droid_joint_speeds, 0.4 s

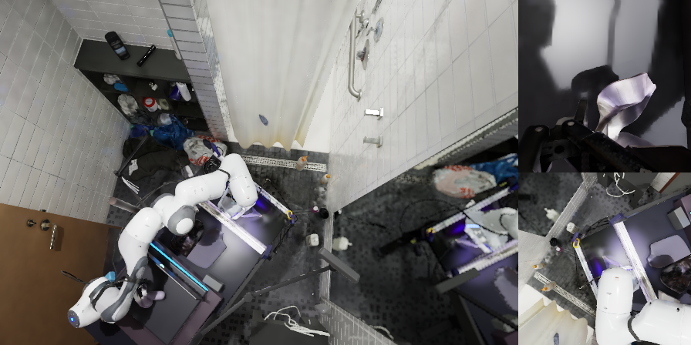R joints -28 -58 -138 -54 -26 78 -71, -656 70 620, 40 -10 -91, 88 -24 41, 84. Camera -202 -278 2084, 21 17 -96, 63 -78 0

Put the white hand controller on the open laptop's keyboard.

[-0.03, 0.18, 0.07, 0.10, 0.02, -0.15, -0.03, 0.00]
